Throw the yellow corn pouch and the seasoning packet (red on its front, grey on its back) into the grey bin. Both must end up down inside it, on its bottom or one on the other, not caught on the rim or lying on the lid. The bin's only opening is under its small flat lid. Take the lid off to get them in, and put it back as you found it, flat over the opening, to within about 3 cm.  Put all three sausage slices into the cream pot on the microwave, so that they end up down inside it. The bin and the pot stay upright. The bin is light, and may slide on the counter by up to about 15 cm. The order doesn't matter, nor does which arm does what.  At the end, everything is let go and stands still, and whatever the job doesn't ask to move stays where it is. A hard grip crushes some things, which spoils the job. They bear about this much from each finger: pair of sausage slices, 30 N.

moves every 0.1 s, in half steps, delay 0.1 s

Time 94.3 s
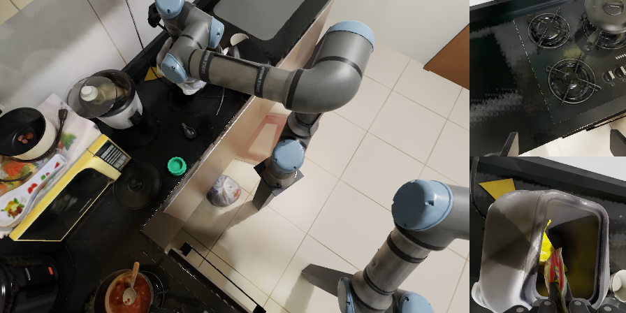C571 R449697437494589544555466577008 L563670133460589477444496582088

R504614587505520506492
R503630561503510503492
R502638546
R503642537
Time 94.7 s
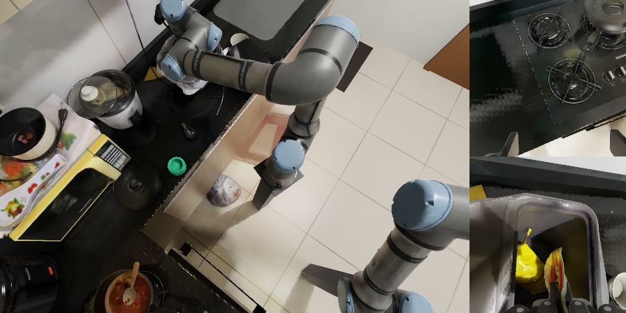C571 R449709447495588546561466572008 L563670133460589477444496582088

R502630530
R502618524
R502584517
R501554510
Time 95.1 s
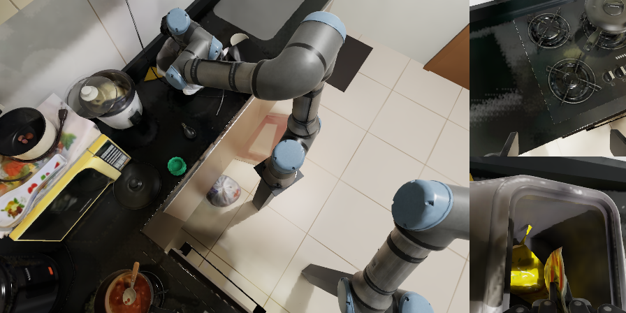C571 R449726451495588547561466571008 L563670133460589477444496582088

R501530504
R501514502
R500506500
hold
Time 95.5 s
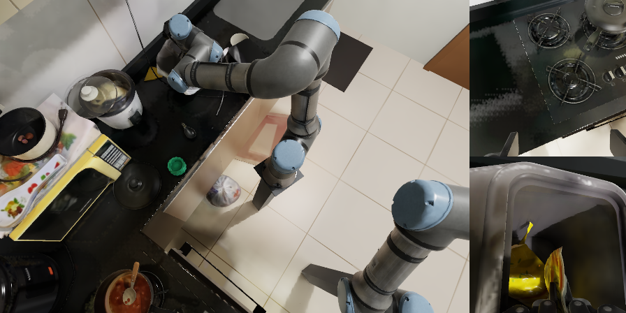C571 R449730452495588547561466571008 L563670133460589477444496582088

hold
hold
hold
hold
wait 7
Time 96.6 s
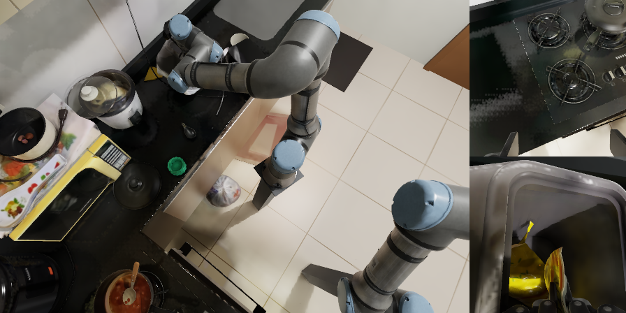C571 R449730452495588546561466571008 L563670133460589477444496582088

hold
hold
R500502500500500500532
R500502500500500500532
R500502500500500500532
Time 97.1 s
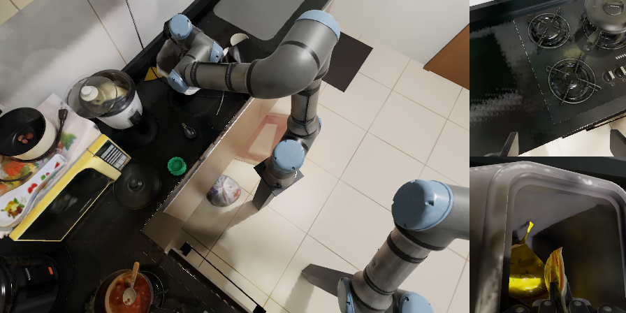C571 R449730452495588547561466571008 L563670133460589477444496582088

R500502500500500500532
R502502499500500500521
R502502499500500500506
hold
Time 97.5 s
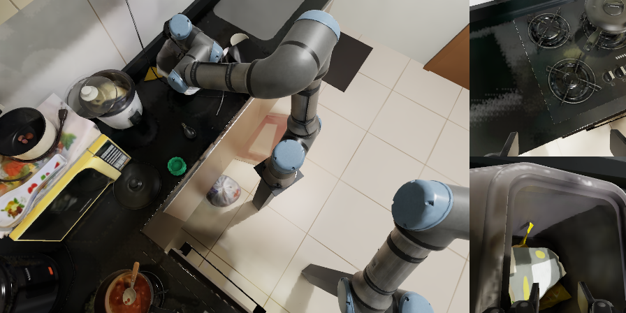C571 R449730452495588547561466571040 L563670133460589477444496582088

hold
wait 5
R502478496
R503458492
R508420482
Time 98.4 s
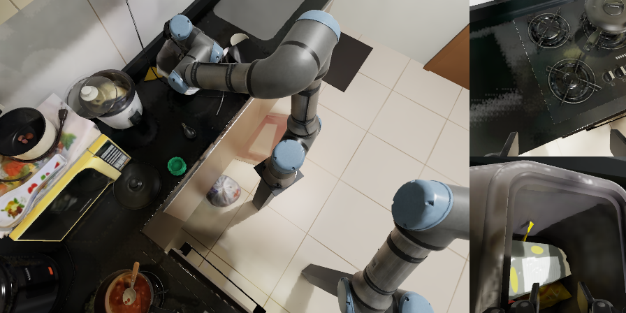C571 R450729451495588547561466571040 L563670133460589477444496582088

R512386474
R536378469497518503540
R556380464495534507540
R586412468489558512540
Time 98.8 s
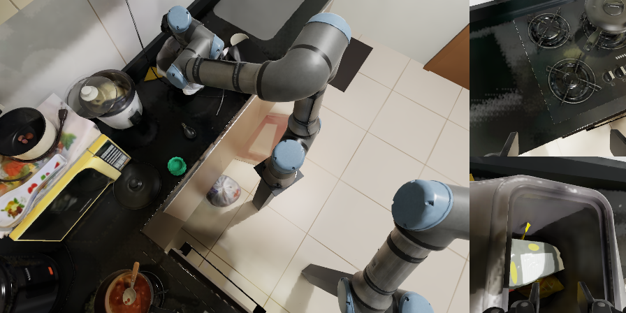C571 R452716448496589546564467569040 L563670133460589477444496582088

R606444472486576515540
R622472476483588517534
R631490480483596520518
R633500480483598520507
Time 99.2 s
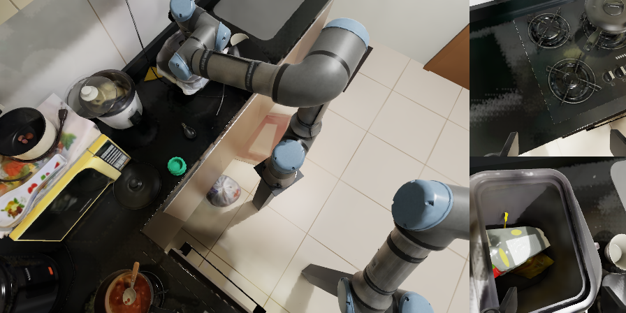C571 R463710445503591542582474551080 L563670133460589477444496582088

R635504481483600520508
R636508480482602519500
R638510479482602519500
R638510479482602519500
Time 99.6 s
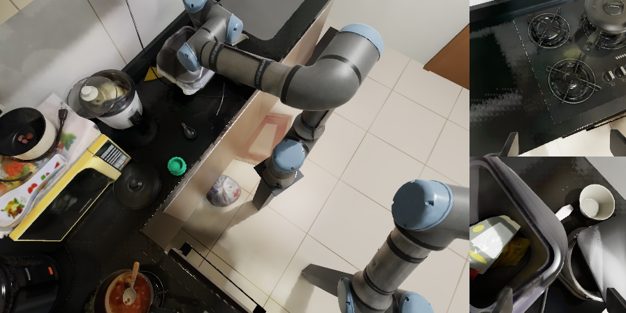C571 R478710443511594532598484515087 L563670133460589477444496582088

R636508480482602519500
R635508479480602520500
R635510479480602520500
R628508480482598519500
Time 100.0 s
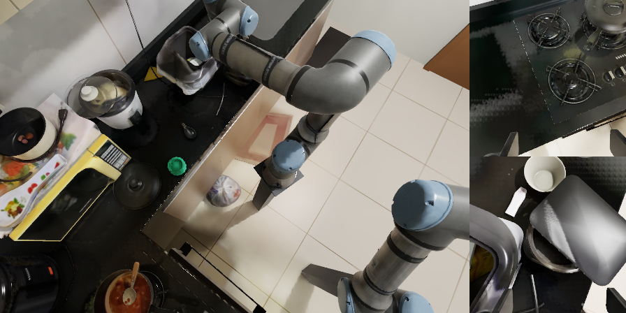C571 R495711441514597519596491474087 L563670133460589477444496582088

R622508482483592517500
R602506483486578515500
R586506486488564513500
R557504490492544509500
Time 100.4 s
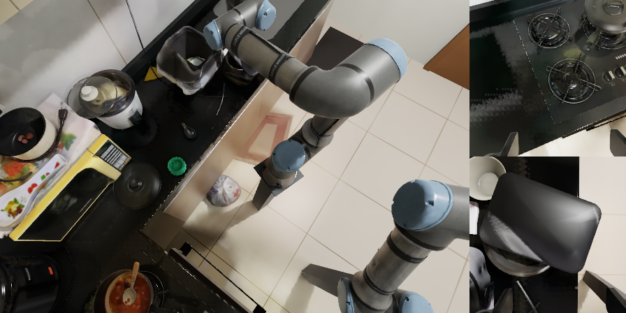C571 R510712438511599507578495438087 L563670133460589477444496582088

R537502494494528505500
R520502496497516503500
R511502498498508501500
R506500500
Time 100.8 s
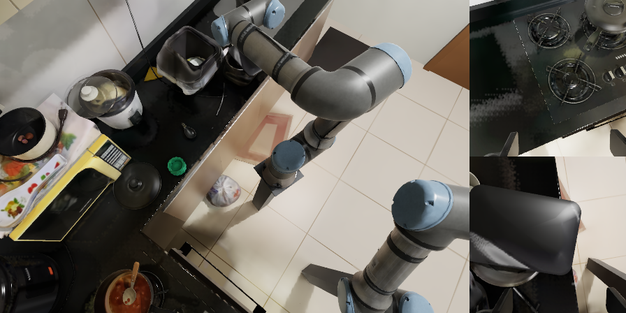C571 R514712437510599503571496430087 L563670133460589477444496582088

hold
hold
hold
hold
